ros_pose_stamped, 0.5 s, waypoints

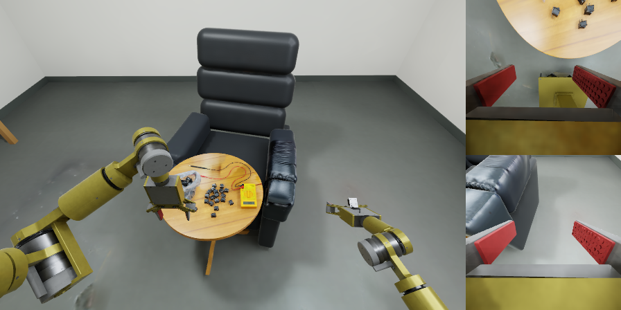R 570 -431 54, 75 -3 -66, -2 -100 1, 83. L 450 201 158, 0 0 -100, 0 -100 0, 83. Base. Camera 61 0 839, 71 0 -70, 0 -100 0
right_pose: {position: {x: 0.5701, y: -0.4306, z: 0.0544}, orientation: {x: 0.912, y: -0.008, z: 0.411, w: 0.011}}
right_gripper: {position: 0.0830}
left_pose: {position: {x: 0.4498, y: 0.2007, z: 0.1584}, orientation: {x: 1.000, y: -0.002, z: -0.001, w: 0.000}}
left_gripper: {position: 0.0830}
base: {forward: 0.0000, left: 0.0000, turn_left: 0.000}

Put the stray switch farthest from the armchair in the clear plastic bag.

right_pose: {position: {x: 0.5700, y: -0.4308, z: 0.0543}, orientation: {x: 0.912, y: -0.009, z: 0.411, w: 0.011}}
base: {forward: 0.0205, left: -0.0140, turn_left: 0.000}
